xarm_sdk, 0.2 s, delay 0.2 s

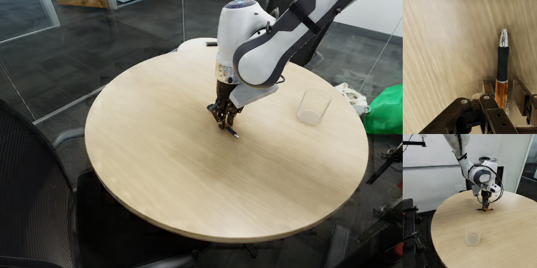R 666 27 16, -1 1 -100, 42 91 0, 29. Camera 445 538 512, 37 -61 -70, -85 -53 1
arm.set_servo_cartesian([665.6, 27.4, 15.8, 179.9, -0.5, 155.0])
arm.set_gripper_position(281)

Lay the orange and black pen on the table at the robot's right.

arm.set_servo_cartesian([664.9, 27.0, 16.0, 179.8, -0.1, 155.2])
arm.set_gripper_position(0)
